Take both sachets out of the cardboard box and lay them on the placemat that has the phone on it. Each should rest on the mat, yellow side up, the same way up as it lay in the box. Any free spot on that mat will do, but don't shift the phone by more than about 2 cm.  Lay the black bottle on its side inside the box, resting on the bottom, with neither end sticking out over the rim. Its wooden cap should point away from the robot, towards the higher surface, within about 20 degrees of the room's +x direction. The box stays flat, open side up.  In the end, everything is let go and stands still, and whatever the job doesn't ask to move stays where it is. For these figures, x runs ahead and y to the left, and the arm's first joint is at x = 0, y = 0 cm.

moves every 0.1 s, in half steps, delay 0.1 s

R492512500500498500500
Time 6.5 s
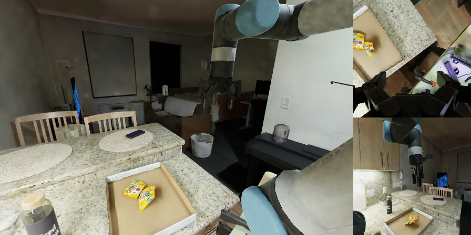C517 R538532378498600504600503492085

R482522502500494500500
R458554505500482500500
R441578506499472498500
R420610506499454498500
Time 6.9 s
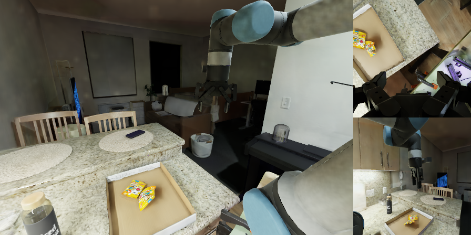C517 R532539379497600504600503502085

R412622507497442497500
R406630507497428497500
R406630507497422497500
R408630506499416496500
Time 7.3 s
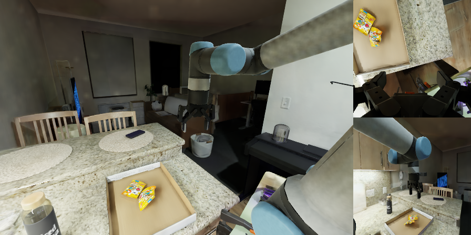C517 R515560381497600503591501541085

R408632506499412496500
R409632505499410496500
R409632505497410497500
R411632505497416497500
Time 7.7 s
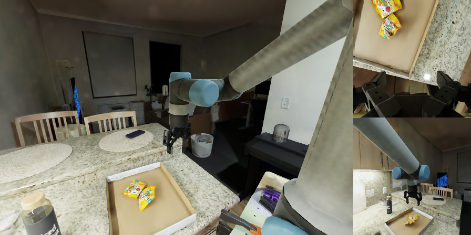C517 R500580383498600502562500579085

R411632505499418496500
R413634504499426496500
R416634505499432496500
R428626506499450498500
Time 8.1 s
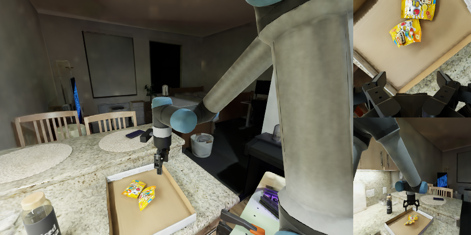C517 R482607385500600500512500599085

R439616505499460498500
R463584501499478498500
R479560498497488499500
R495528497
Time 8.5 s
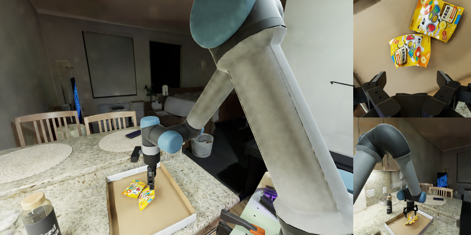C517 R474622386500600500494500600085

R499514498
hold
R503502497
R503502497
R503502497
R501502497
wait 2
R504514499
R508524500
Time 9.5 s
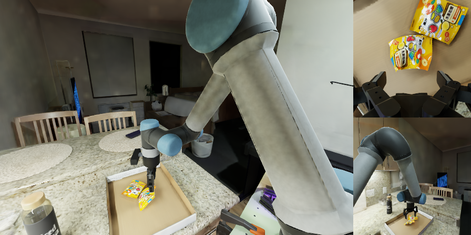C517 R474624385500600500493500600085

R508548500
R508560500500498500500
R504560501
R504544501
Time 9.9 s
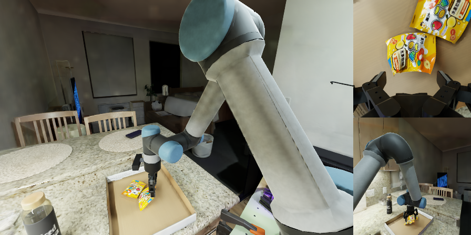C517 R475632385500600500493500600085

R500532500
R500528500
R500518500
R501508502
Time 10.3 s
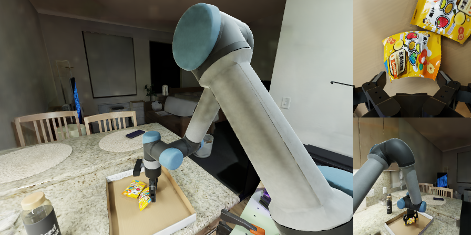C517 R475638385500600500492500600085

hold
hold
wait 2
R498500501500500500460
R498500501500500500460
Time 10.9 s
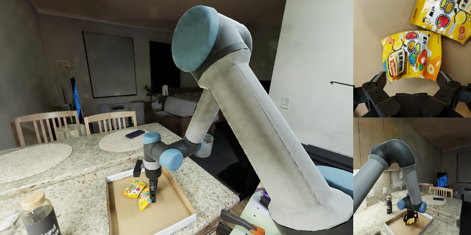C517 R475639385500600500492500600085

R500500500500500500460
R500500500500500500460
R500500500500500500460
R500500500500500500460
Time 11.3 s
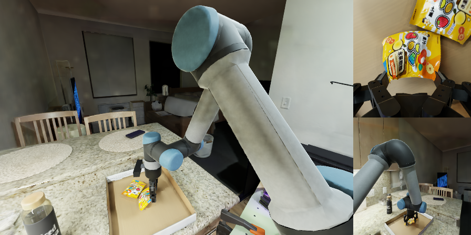C517 R475639386500600500492500600074

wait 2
R507490496
R512478490
R510440493
R503408497
R497384511502504499490
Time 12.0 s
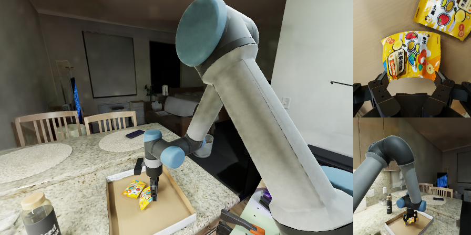C517 R477631384500600499492501600074

R494384521502508499490
R480396563503514501490
R467408596501516502490
R459430630501520502490
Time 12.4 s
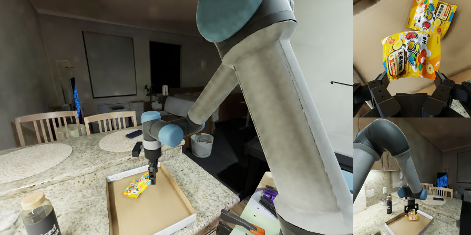C517 R475614390501600500498500600073

R456444635500520500490
R456460642500522500490
R456466642500524500490
R457476643500524500490
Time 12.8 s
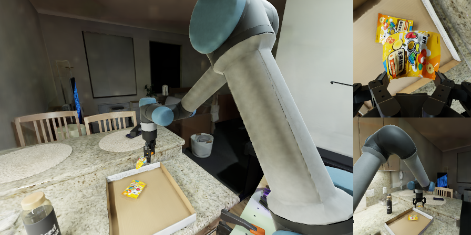C517 R467605414501600500510500599073

R457480643500524500490
R456484646500522500490
R458484645500522500490
R456490646500520500490
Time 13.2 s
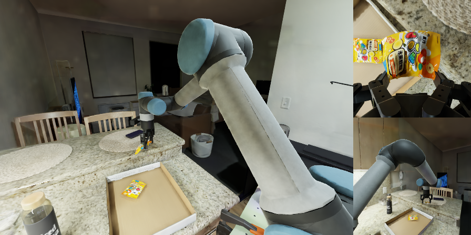C517 R459601440501600500525500597073

R457494643500520500490
R458506639500516500490
R462514632500512500490
R473530594500506500490
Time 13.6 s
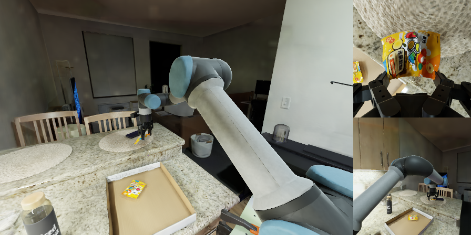C517 R451601466500600500535500594073

R484538562
R495538523
R497530511
R500516500
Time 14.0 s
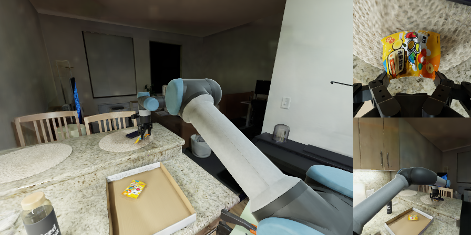C517 R448607476500600500537500593073

R501506502
hold
hold
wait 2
R500500500500502500514
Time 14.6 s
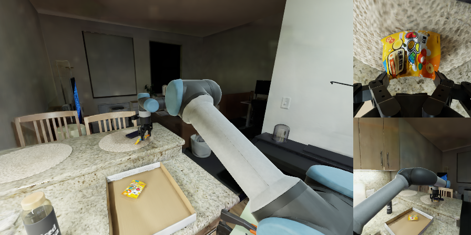C517 R448608476500600500537500593073

R500500500500502500513
R500500500500500500513
R500500500500500500509
hold
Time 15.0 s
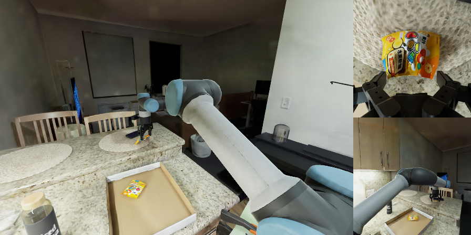C517 R448608476500600500537500593085

hold
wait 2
R506486498
R511474496
R517462474503502501500
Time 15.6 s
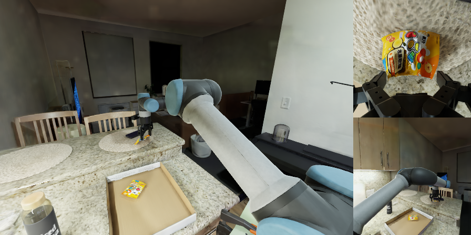C517 R449607476501600499538500593085

R519458454
R511474408508522504500
R502490380510538505500
R493514351515564508500
